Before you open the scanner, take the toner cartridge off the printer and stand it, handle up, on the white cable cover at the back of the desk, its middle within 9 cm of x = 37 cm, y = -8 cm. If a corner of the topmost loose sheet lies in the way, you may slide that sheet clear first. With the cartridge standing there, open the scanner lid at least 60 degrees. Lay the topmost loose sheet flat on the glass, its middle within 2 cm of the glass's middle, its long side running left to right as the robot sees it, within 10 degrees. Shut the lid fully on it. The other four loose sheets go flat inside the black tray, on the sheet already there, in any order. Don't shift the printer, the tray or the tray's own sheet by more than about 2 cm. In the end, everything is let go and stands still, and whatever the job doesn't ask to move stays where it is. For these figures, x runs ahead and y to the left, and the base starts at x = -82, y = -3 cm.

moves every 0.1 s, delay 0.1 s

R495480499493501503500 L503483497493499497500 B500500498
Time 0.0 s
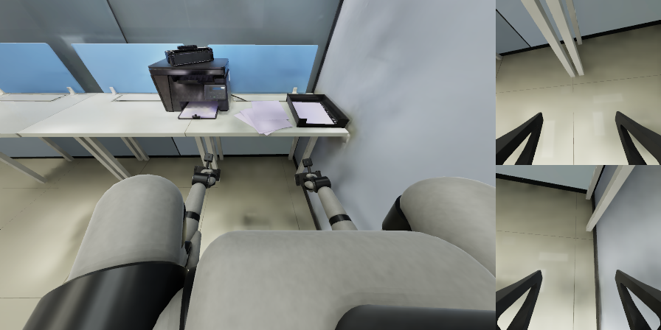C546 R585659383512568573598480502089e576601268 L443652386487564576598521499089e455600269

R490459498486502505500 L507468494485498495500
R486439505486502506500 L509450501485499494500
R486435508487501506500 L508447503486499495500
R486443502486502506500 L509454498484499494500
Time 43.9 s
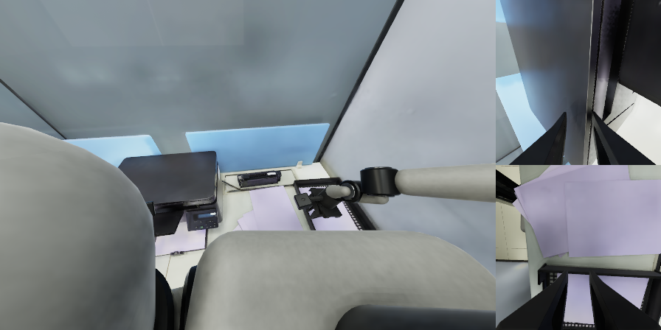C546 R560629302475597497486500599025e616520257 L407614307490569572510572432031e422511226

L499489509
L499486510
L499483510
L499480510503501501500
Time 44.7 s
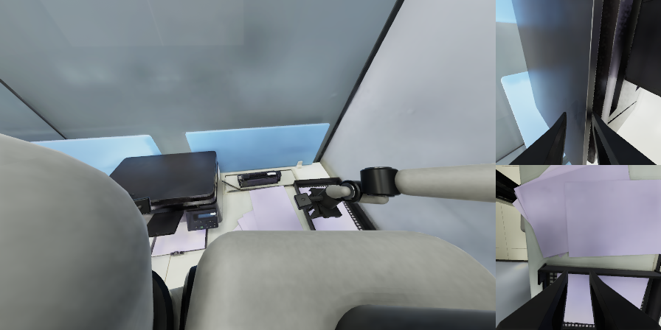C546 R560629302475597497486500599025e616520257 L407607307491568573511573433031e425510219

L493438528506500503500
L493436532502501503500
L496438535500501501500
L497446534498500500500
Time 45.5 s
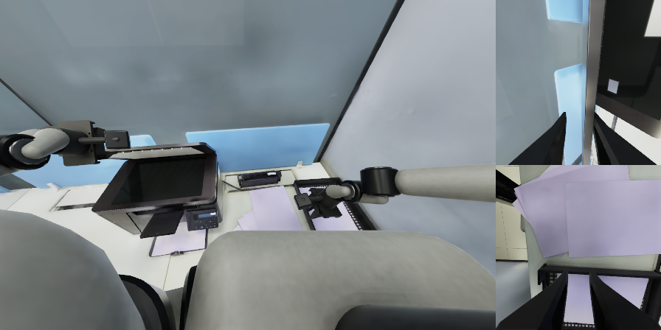C546 R560629302475597497486500599025e616520257 L402568331490570570510571430032e426507215

L498473543496501500500
L499481538497501500500
L499486534496500500500
L500492522
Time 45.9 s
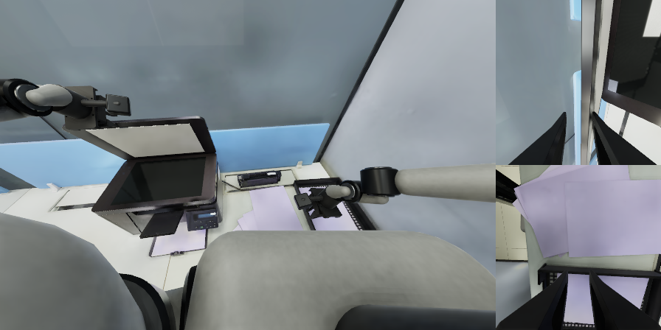C546 R560629302475597497486500599025e616520257 L400557348491574567509568427032e423506228

L500494523497501499500
L498493529496500499500
L497492534497500500500
L500496523
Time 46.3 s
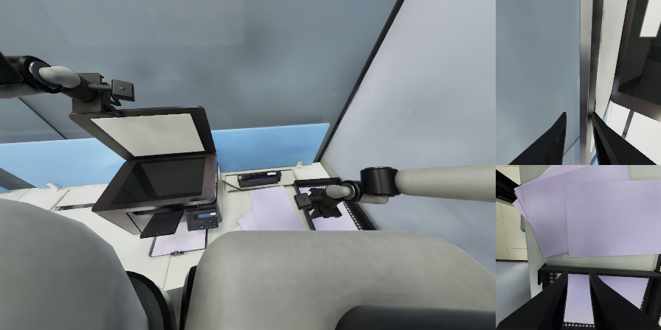C546 R560629302475597497486500599025e616520257 L399554358491576564510565424032e421506239

L500498519498501500500
L499499518497500500500
L500500518
L501500514498501500500e496507515
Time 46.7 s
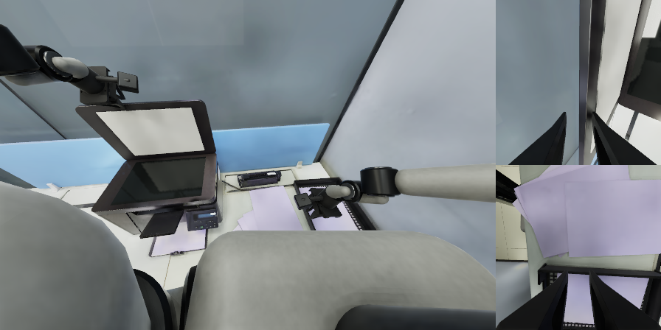C546 R560629302475597497486500599025e616520257 L398553366491578562511563423032e421508247

L501501511e496507512
L499504507497500500500
L498504505497500500500
L498502507
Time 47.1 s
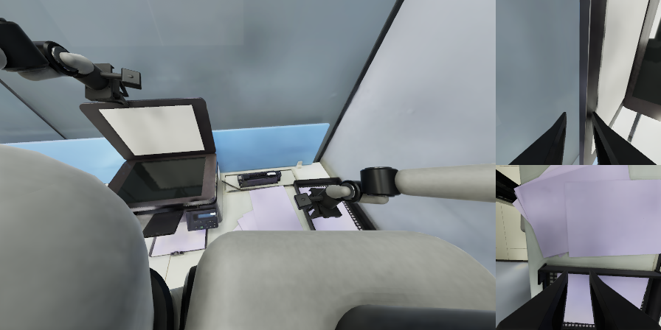C546 R560629302475597497486500599025e616520257 L398552371492579561511562422031e420510252

L499501507
L499501507498500501500
L499501503
hold
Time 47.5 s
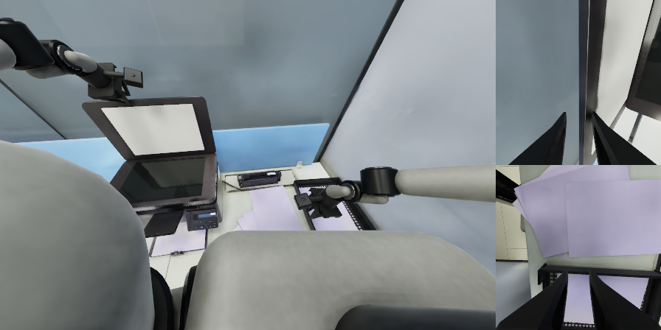C546 R560629302475597497486500599025e616520257 L398552374493579561511561421031e420511255

hold
hold
hold
R513502499 L501487494
R526505498 L502473488
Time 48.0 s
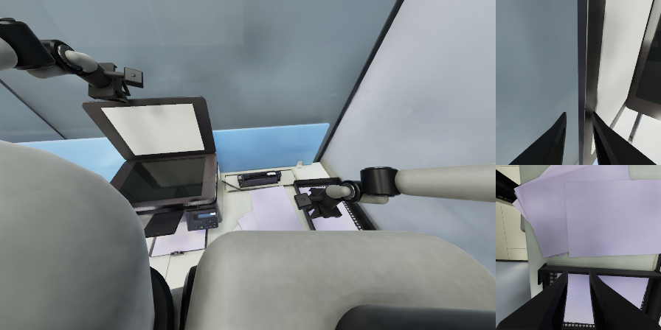C546 R560629302474597497485500599025e616520256 L398553373492580559511560421031e420510254

R532507497500501498500 L504474477
R529506496499501497500 L505483467
R521504495 L505496461
R524505495499500498500 L511503467497500500500
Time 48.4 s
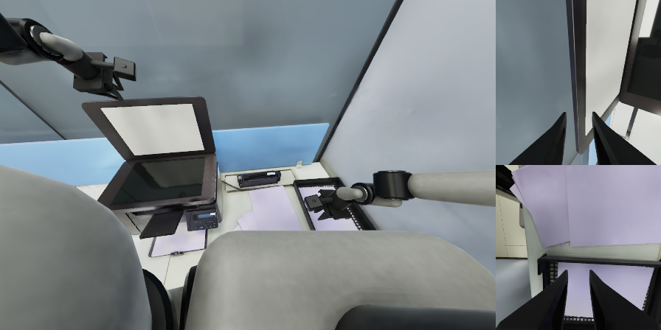C546 R569631302475597497486499599025e617519252 L401547364493580559509559420031e421507246

R527506495 L519503473495503500500
R523505495 L522504479494504500500
R522504496500500498500 L526510482492504500500
R522505495 L527512484491505501500
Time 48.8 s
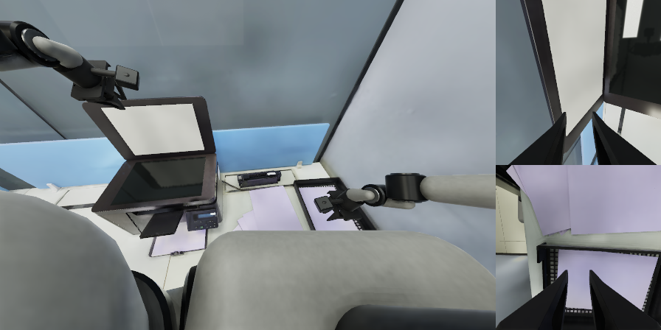C546 R578633302477597498486499599025e617518250 L408549354495585553505553415031e421505238

R523505494 L531512485490506501500
R516504495 L517506490494503501500
R515503496499500498500 L517507491495503501500
R517504496 L525511488492505501500
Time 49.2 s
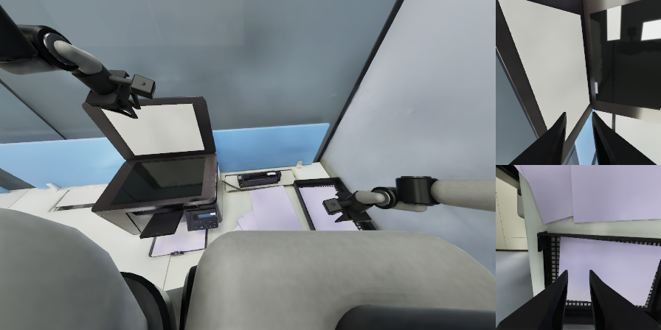C546 R585634301478598498486498599025e617518248 L418554349497590544498544410031e422505236

R524505495 L534515485490507501500
R517504495 L520508492495504501500
R515503496499500498500 L519507492495504500500
R516504496 L524510488492504501500
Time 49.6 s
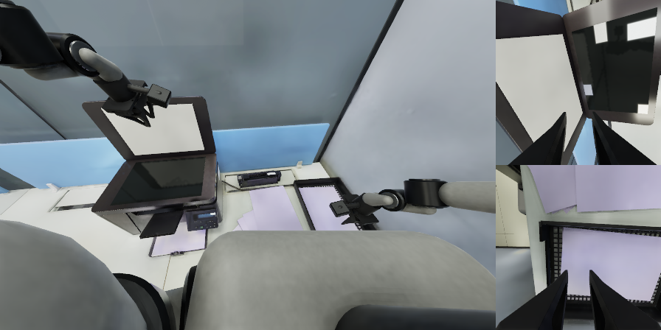C546 R591636300480598498486499599025e617518247 L428558345499594534491534406031e422505237

R523505496 L533514486490506501500
R516503497 L524509492494505501500
R507501499 L520508492494504501500
L525511488492505501500
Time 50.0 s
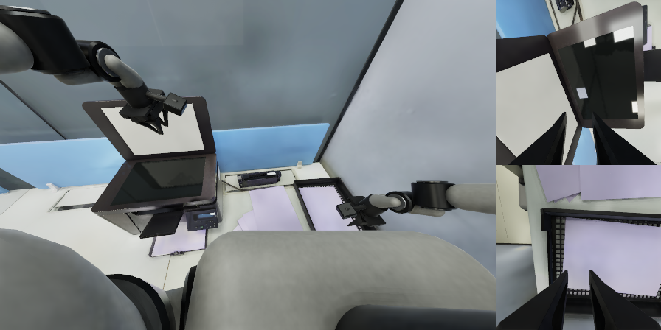C546 R598637299481598497486500599025e617518247 L438563341500597524484524404031e422505239

L533514486490507501500
L523509491494504500500
L520508492494503500500
L525512489492504501500
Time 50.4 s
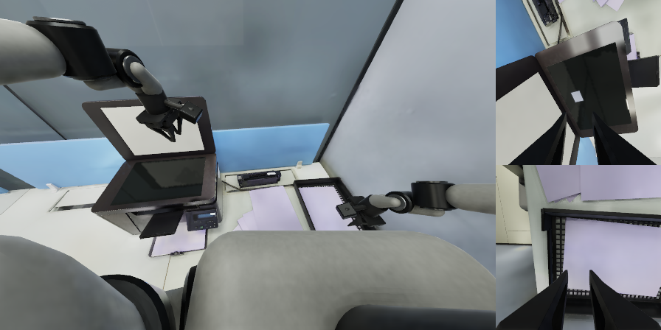C546 R597637299481598497486500599025e617518247 L447567337500599514478514403031e422505243

L533515486490507501500
L524510490494505500500
L520511492496505500500e497506510
L524516491496507500500e497507513
